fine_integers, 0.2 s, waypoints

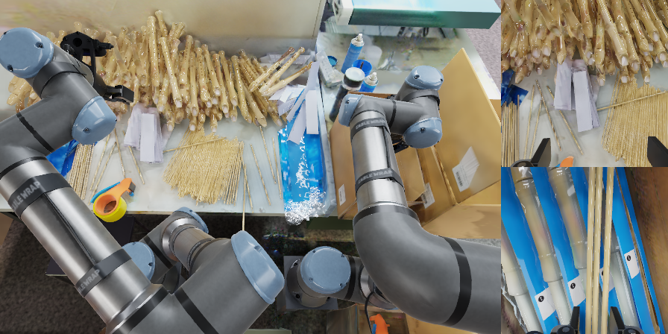R 366 -457 219, -3 0 -100, -34 -94 1, 31. L 373 314 432, 48 2 -88, -1 -100 -3, 87. Camera -154 -41 1016, 50 -1 -87, 1 -100 2
36600,-45693,21866,30874,-5480,-519,3076,37289,31447,43205,-30180,310,-7742,8690

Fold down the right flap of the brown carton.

36629,-45738,24179,30914,-5348,-519,3105,37290,31448,43207,-30180,310,-7743,8760
